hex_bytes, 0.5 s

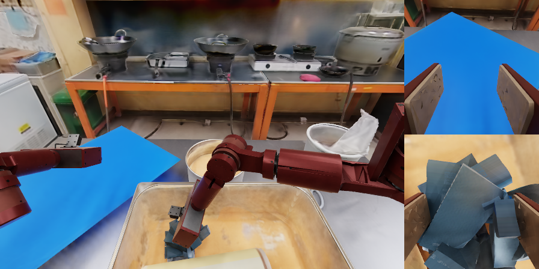R -62 533 298, -35 93 9, 23 0 97, 58. L -333 364 435, 0 57 82, 100 0 1, 40. Base. Camera 615, 0 57 82, 100 1 0

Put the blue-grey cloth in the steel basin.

8B58035FF8087F380237F7FC8008058007F780070C800800800
